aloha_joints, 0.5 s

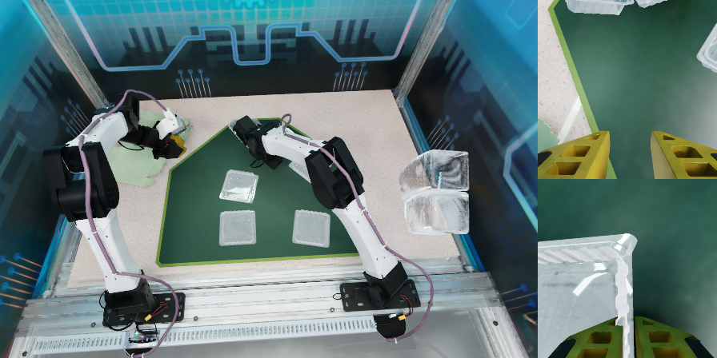R joints 37 140 113 -48 32 83, 470 -61 18, 49 -29 -82, -71 -68 -18, 5. L joints 5 119 94 -50 43 69, 454 233 105, 24 -66 -71, -94 -35 1, 27. Camera -136 -6 824, 53 -3 -85, -6 -100 0
[0.093, 2.084, 1.637, -0.867, 0.754, 1.200, 0.29, 0.643, 2.440, 1.968, -0.842, 0.563, 1.441, 0.06]

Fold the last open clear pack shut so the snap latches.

[0.093, 2.084, 1.637, -0.867, 0.754, 1.200, 0.30, 0.615, 2.349, 1.845, -0.685, 0.478, 1.161, 0.00]
